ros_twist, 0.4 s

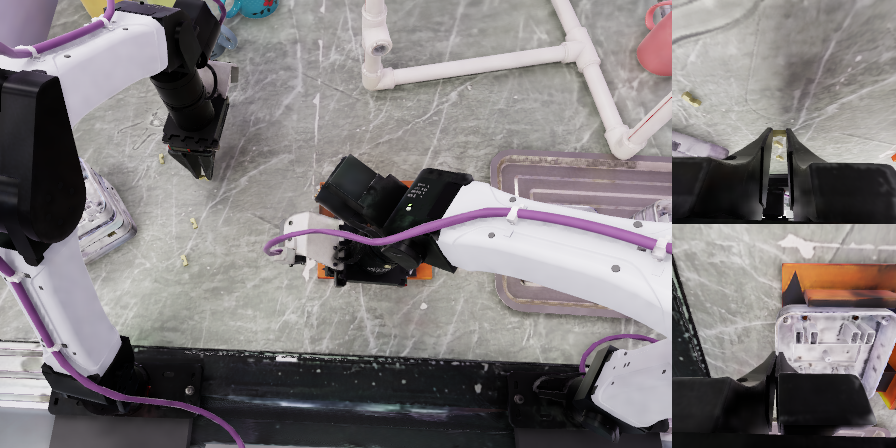R 160 -25 52, -2 33 -95, 100 2 -2, 2. L 326 235 33, -5 1 -100, -13 -99 0, 16. Camera -2 7 706, 34 3 -94, 3 -100 -2

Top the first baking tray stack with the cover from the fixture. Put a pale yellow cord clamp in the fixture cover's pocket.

right_twist: {linear: {x: 0.002, y: -0.138, z: 0.111}, angular: {x: 0.01, y: 0.01, z: -0.59}}
right_gripper: {position: 0.000}
left_twist: {linear: {x: -0.001, y: 0.000, z: -0.003}, angular: {x: 0.00, y: 0.00, z: 0.02}}
left_gripper: {position: 0.009}
